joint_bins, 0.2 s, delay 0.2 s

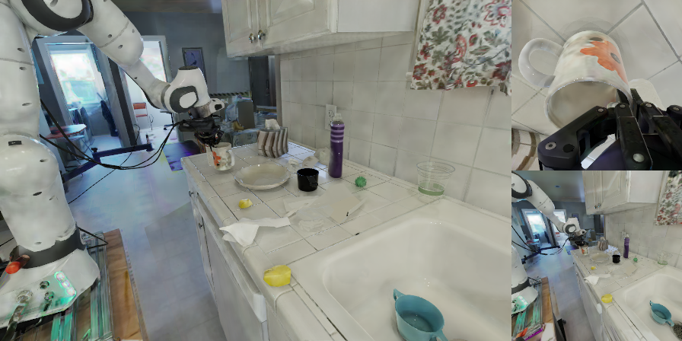R joints 20 10 7 -127 10 156 -23, 555 286 316, 25 23 -94, -66 75 0, 8. Camera 172 -698 614, 47 80 -37, 84 -53 -7

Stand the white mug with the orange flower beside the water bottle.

128 130 128 127 128 131 127 0
